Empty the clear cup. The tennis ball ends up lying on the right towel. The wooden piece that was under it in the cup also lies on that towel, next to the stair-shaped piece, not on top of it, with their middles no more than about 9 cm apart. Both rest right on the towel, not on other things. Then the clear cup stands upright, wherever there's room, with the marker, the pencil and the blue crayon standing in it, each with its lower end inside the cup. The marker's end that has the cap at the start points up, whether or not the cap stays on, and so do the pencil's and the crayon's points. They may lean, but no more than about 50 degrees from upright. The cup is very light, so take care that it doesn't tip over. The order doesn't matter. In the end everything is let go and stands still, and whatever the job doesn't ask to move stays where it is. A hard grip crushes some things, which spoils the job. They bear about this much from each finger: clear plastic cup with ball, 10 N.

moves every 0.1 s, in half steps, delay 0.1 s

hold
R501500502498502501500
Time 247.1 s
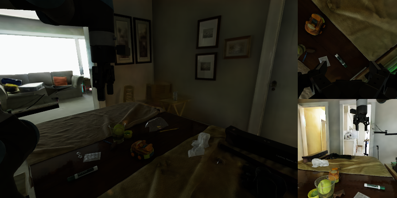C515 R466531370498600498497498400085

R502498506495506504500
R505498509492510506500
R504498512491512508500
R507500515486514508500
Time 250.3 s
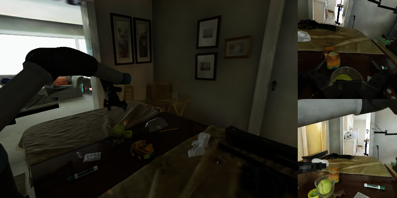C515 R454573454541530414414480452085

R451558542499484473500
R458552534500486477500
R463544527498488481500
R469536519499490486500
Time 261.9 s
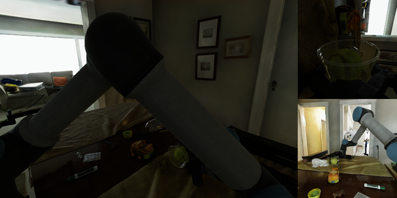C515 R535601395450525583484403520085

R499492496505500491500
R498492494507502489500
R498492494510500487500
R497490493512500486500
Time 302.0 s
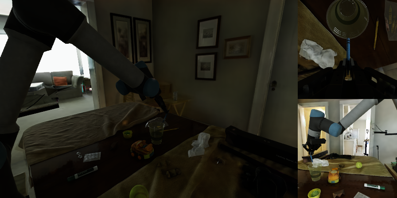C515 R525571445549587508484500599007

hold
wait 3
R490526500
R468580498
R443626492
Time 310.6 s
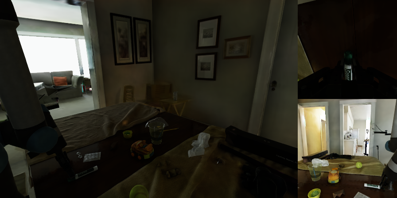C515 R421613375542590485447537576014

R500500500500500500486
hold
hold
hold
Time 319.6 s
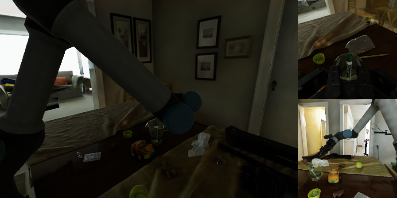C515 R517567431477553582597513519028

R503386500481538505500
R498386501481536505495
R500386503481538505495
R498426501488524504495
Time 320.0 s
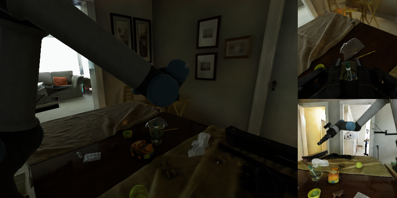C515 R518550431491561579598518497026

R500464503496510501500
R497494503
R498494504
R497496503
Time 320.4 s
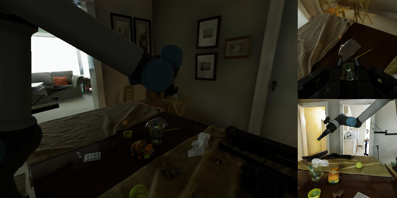C515 R518544431496564577598519489023

R500494503
R498496501
hold
hold
hold
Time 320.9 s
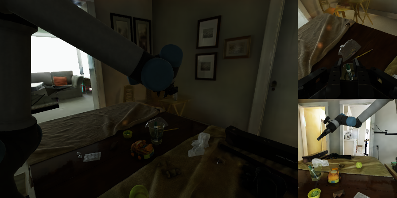C515 R518543431496564577598519489023

hold
R500502503
R503514507495504504500
R507530515489508509500
R512546524481512515500
R516560533477516516500
R518574539474522518500
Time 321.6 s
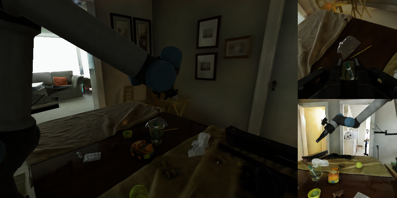C515 R519548435497569572596523482023

R519586546469526519500
R520592551467530519500
R519598556467534516500
R519602559467538513500
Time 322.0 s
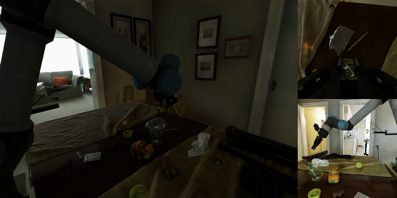C515 R522563443499582558588528462023

R517604563466542509500
R516602564468544505500
R511602565470546501500
R506598565475546497500
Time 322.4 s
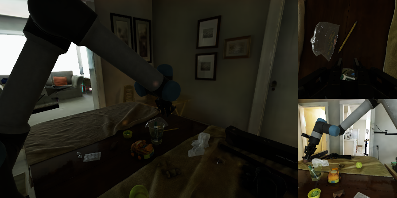C515 R525581454508592539573521435023

R503592564478546495500
R498584561482544491500
R497576557486540488500
R492568550488536489500
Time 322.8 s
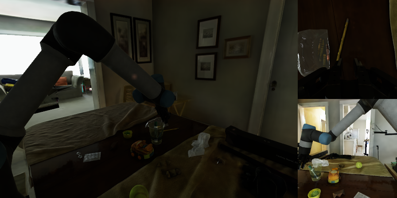C515 R525598467522595520549507413023

R491558543491530489500
R492548535494526489500
R493538526497518493500
R495526517499512496500
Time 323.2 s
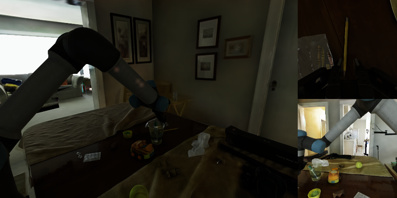C515 R524605473531594512535501406023

R498516507
R501510502
R500508500
R500508500
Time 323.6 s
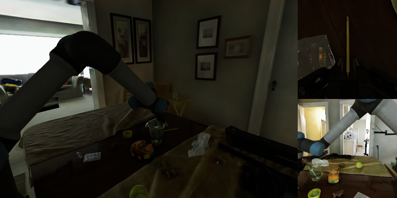C515 R523607475532594511532500405023

R500508500
R502508499
R502504499
hold
hold
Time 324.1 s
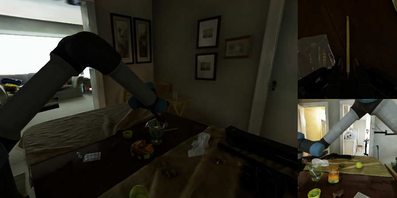C515 R523608475532594511532500405023

hold
R500518500498500507500
R497546500492498519500
R496556498492498525500
R499534498495498517500
R500510497
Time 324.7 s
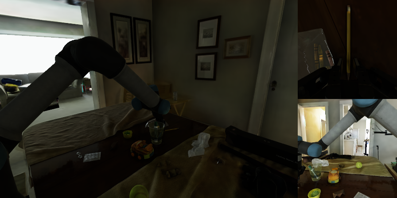C515 R523614475522597508533500405023

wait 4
R500500500
hold
R500502500
hold
hold
R500504500
hold
hold
hold
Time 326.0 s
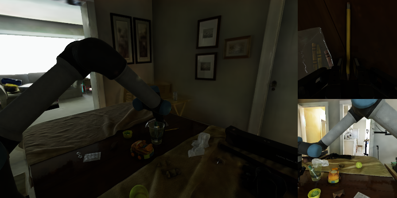C515 R523616475521597508533500406023

R500504500
hold
hold
R500500500
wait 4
R500498500
R500498500500500500477
R500498500500500500477
R500498500499500498478
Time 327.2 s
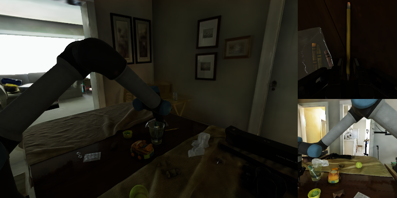C515 R523616475521597508533501406008

R498496501499500498492
R498494501499500498493
R498496501500500500493
R498496501500500500493
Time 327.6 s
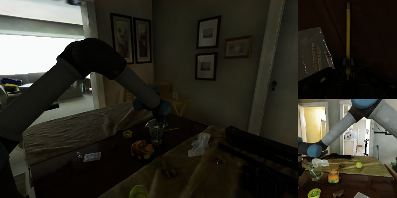C515 R523616475521597507533500406007

R498496501
R498496501
R498496501
R498496501
R498484501
R498472501
R498442501
R500420503
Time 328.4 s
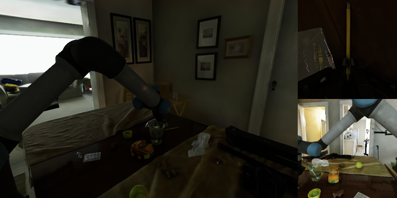C515 R523613475521597507533500406007

R500396503503510513493
R500388503506518526493
R500380503508524535493
R500382503509524534493
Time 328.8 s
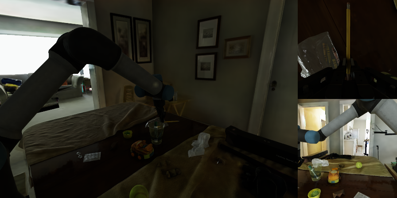C515 R522596475511599507526504404007

R501382502509524534493
R501382502509524534493
R504380502508524535493
R503382500508524535493
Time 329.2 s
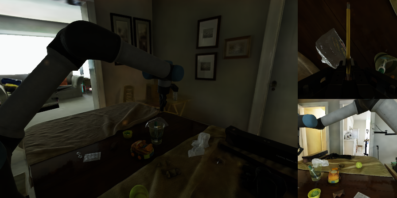C515 R521573475487598512507513401007

R503382500508524535493
R501388502508524535493
R503430500505516522493
R504474499503508510493
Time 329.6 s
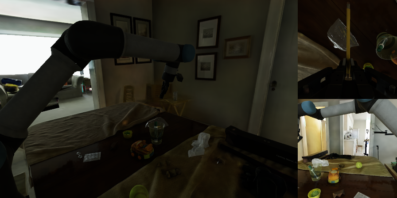C515 R521555475471594519491517402007

R504504499
R504500499
hold
hold
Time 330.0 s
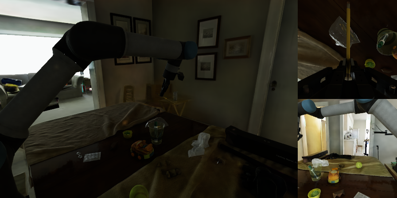C515 R521554475469593520489518402007

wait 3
R495504491501502504493
R478514466503510523493
R459520436506522546493
R441516411510536567493
R435504403512546575493
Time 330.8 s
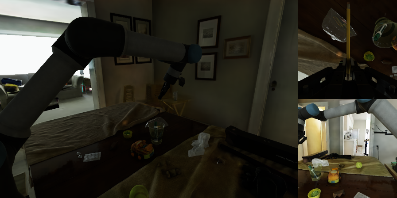C515 R517557468454585526477517404007

R437492409513552577493
R449482423514552568493
R464478442512546557493
R480482462509532537493
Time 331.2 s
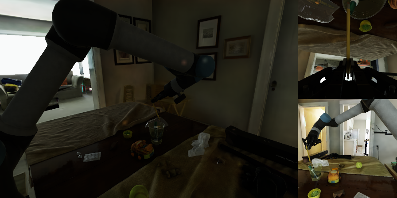C515 R506557452433554550443505418007

R492488483503514516493
R496494495
R497494500
R498494501
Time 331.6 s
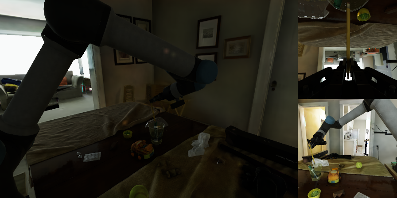C515 R505556449433545558435500424007

R498494501
R498494501
hold
hold
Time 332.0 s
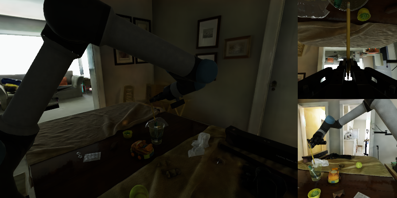C515 R505555449433546558435500424007

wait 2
R486500501501500502493
R461498503504500505493
R451498503505500506493
R468498502
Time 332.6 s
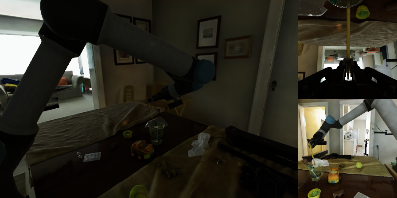C515 R501555449432544559435500424007

R491500502
hold
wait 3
R511556494
R528654480
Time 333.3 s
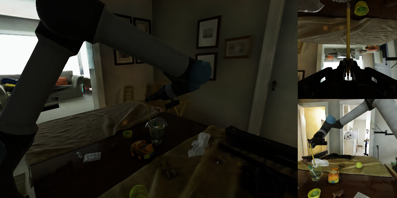C515 R499555449431542559435500424007

R529692472
R517626479
R504540492
R503506497
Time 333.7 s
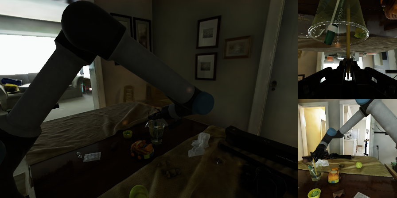C515 R502579446431542559435500424007

R503506497
R502504499
hold
hold
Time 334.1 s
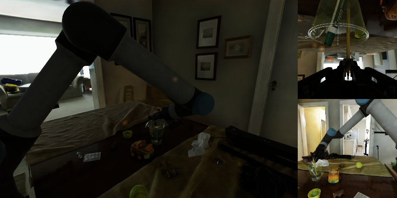C515 R502580446431542559435500424007

R502510499
R503516497
R502518496
R502514496
R500510497500500500514
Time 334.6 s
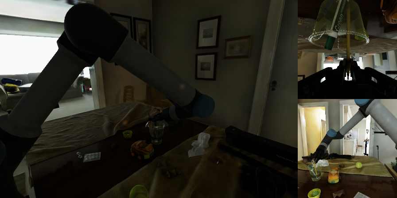C515 R503582446431542559435500424007

R502506499500500500510
R500502500500500500510
hold
hold
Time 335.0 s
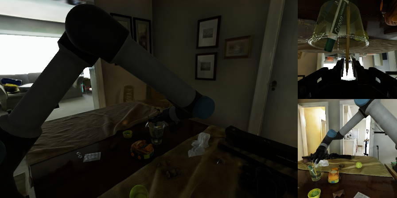C515 R503583445431542559435500424017

hold
hold
hold
hold
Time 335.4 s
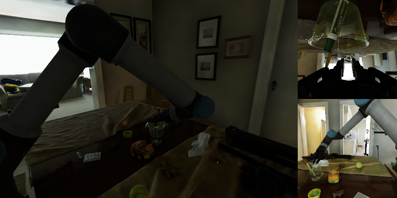C515 R503583445431542559435500424017

hold
hold
R507490492
R516480485
R532460472
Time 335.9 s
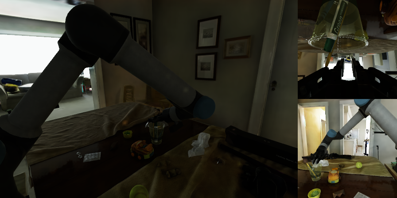C515 R503582445431542559435499424017

R541446467
R553428457
R558422454
R541402467500500497540
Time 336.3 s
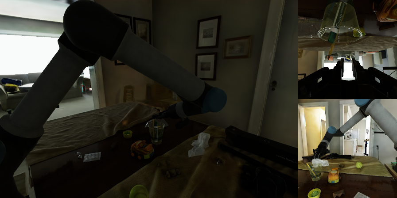C515 R512572437431542559435499424017

R518390488500500497540
R503420500500500497540
R503462500502500499540
R500490500502500499540
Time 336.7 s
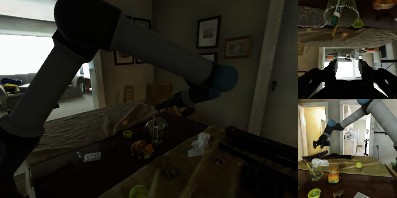C515 R514559435431542559435499424049

R501492502502500499529
R501492502500500497516
R501492502
R500494500
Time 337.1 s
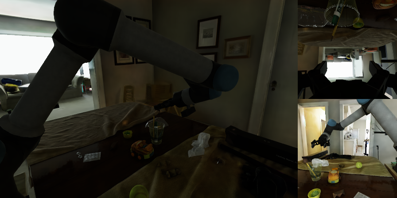C515 R515559435431542559435500424085

hold
hold
hold
hold
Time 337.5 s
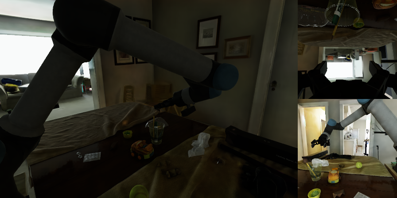C515 R515558435431542559435500424085

hold
hold
hold
hold
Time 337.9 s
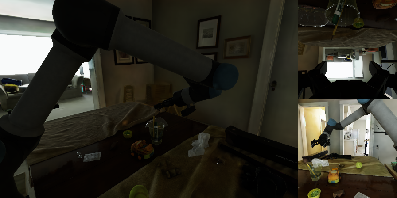C515 R515558435431542559435500424085

hold
hold
hold
hold
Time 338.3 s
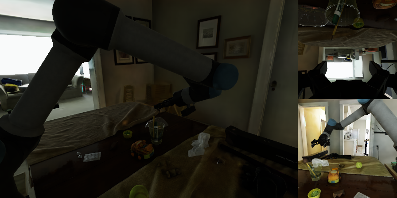C515 R515558435431543559435500424085

done
